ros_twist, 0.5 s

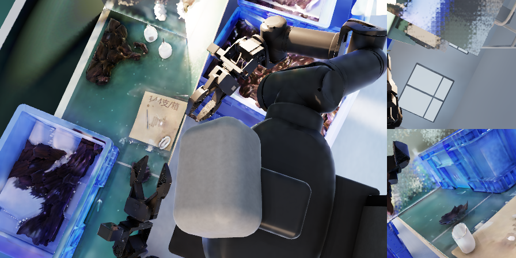R 212 -203 152, 39 87 -29, -56 -3 -83, 46. L 263 -34 202, 3 -97 25, -90 8 42, 63. Camera 129 35 1084, 7 -21 -98, -94 -33 0

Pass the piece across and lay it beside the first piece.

right_twist: {linear: {x: 0.049, y: 0.098, z: 0.059}, angular: {x: 0.24, y: -0.17, z: 0.17}}
right_gripper: {position: 0.035}
left_twist: {linear: {x: 0.000, y: 0.000, z: 0.000}, angular: {x: 0.00, y: 0.00, z: 0.00}}
left_gripper: {position: 0.062}
